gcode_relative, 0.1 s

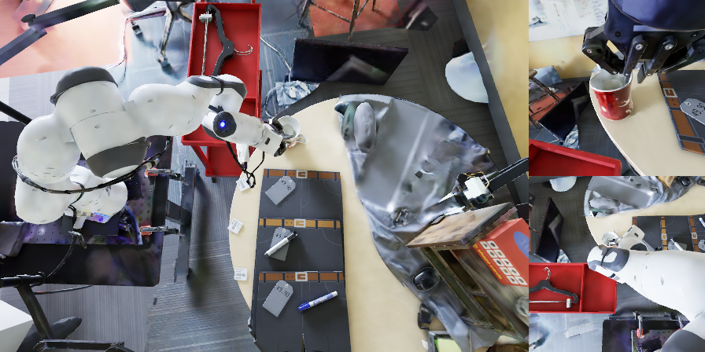R 634 197 97, 54 18 -82, 16 -98 -11, 22. Camera 559 -212 1197, 0 24 -97, 100 0 0

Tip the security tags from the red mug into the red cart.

G91 G1 X1.5 Y0.7 Z-2.5 A0.0 B0.0 C0.0 S21.9
